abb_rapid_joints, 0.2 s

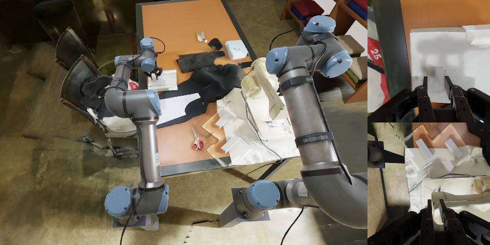R joints -87 -76 -89 -105 91 -91, 383 -416 419, 0 1 -100, 100 7 0, 15. L joints -88 -145 -48 -72 90 0, 860 211 72, 9 0 -100, 4 -100 0, 32. Camera -178 24 1074, 54 -1 -84, -4 -100 -2
T_ROB_R: MoveAbsJ [-86.8,-75.8,-89.1,-105.3,90.5,-91.4], vmax, fine, tool0;
T_ROB_R: g_MoveTo 15.5;
T_ROB_L: MoveAbsJ [-87.6,-145.4,-47.6,-71.8,90.3,-0.4], vmax, fine, tool0;
T_ROB_L: g_MoveTo 31.6;

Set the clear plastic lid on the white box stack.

T_ROB_R: g_MoveTo 15.9;
T_ROB_L: MoveAbsJ [-87.6,-145.5,-47.9,-71.6,90.3,-0.4], vmax, fine, tool0;
T_ROB_L: g_MoveTo 15.6;
